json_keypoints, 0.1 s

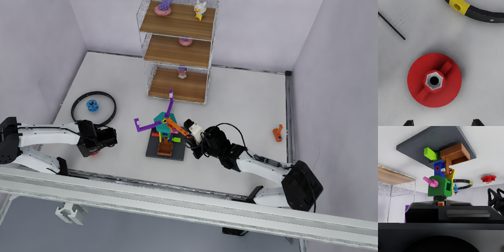R 197 -95 173, 45 74 -49, -85 53 1, 11. L 155 305 89, 39 32 -87, 67 -74 3, 46. Camera -390 -180 1202, 53 7 -84, 15 -99 1
{"right": {"points": [142.7, -183.8, 232.2, 210.4, -102.8, 173.0, 184.0, -86.4, 173.4]}, "left": {"points": [108.2, 267.2, 193.0, 177.0, 280.7, 90.1, 132.6, 330.0, 88.3]}}

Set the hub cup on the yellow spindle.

{"right": {"points": [142.1, -184.6, 230.4, 204.2, -101.8, 168.9, 187.3, -91.3, 169.2]}, "left": {"points": [107.1, 269.7, 191.6, 174.7, 285.8, 88.2, 128.9, 335.1, 87.8]}}
